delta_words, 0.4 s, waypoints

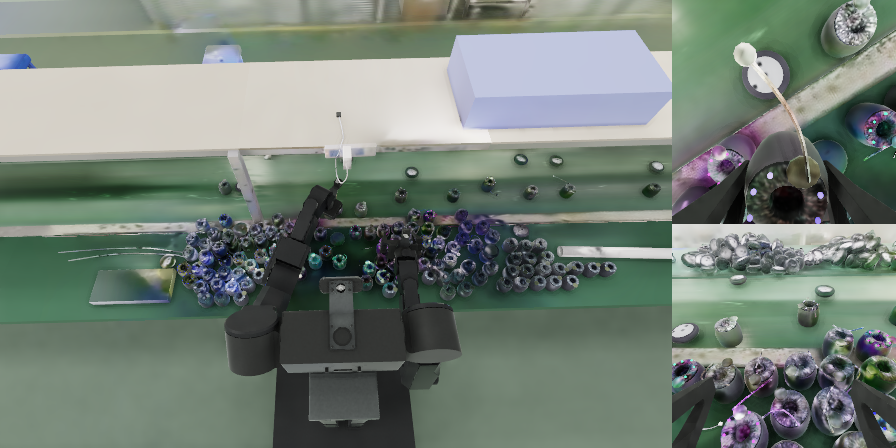R 210 1206 649, -4 33 94, 100 3 3, 99. L -42 1226 765, 15 96 22, 85 -1 -53, 51. Camera 1341, -1 87 50, 100 2 0

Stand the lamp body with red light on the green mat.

R left 2 up 2 tipaway 0 close 1 L right 79 down 16 near 127 cw 11 close 17
